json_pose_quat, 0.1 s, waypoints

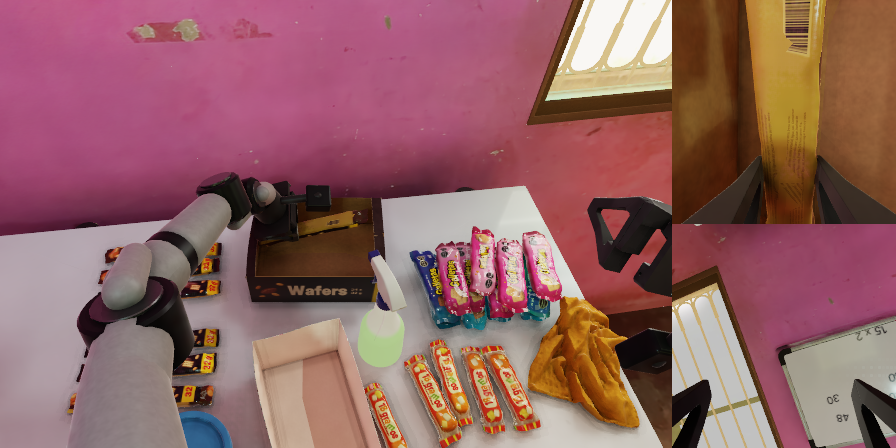R 281 -266 415, 92 2 -39, 12 93 34, 89. L 610 66 54, 18 -36 -91, -97 7 -22, 32. Camera 11 62 778, 64 -8 -77, -13 -99 0
{"right": {"position": [0.281, -0.266, 0.415], "rotation": [0.541, 0.146, 0.821, 0.108], "gripper": 0.089}, "left": {"position": [0.610, 0.066, 0.054], "rotation": [0.054, 0.652, -0.729, 0.202], "gripper": 0.032}}

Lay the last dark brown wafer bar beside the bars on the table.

{"right": {"position": [0.280, -0.268, 0.413]}, "left": {"position": [0.607, 0.070, 0.057], "rotation": [0.082, 0.651, -0.722, 0.220], "gripper": 0.028}}
